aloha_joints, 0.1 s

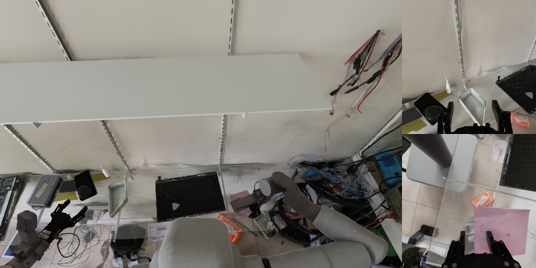R joints 115 82 -121 -127 15 24 76, 273 -254 31, -5 20 -98, 96 27 0, 39. L joints 63 29 -93 -126 -63 35 -59, 259 441 255, 89 -36 -28, -38 -92 0, 70. Camera -56 -5 1047, 62 -4 -78, -6 -100 0
[1.102, 0.499, -1.619, -2.204, -1.094, 0.613, -1.032, 1.00, 2.012, 1.439, -2.110, -2.208, 0.267, 0.413, 1.334, 0.55]

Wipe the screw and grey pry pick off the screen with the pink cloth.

[1.102, 0.499, -1.619, -2.204, -1.094, 0.613, -1.032, 1.00, 2.004, 1.440, -2.115, -2.207, 0.261, 0.411, 1.325, 0.54]
